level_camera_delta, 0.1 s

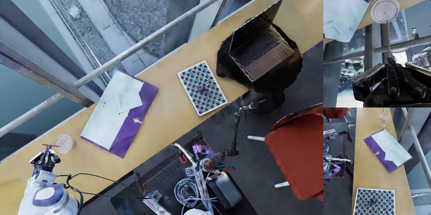R -504 1132 -16, -13 61 78, -99 -4 -13, 2. Camera 1430, 1 99 15, 100 -1 0

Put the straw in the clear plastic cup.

R499509506505501496498
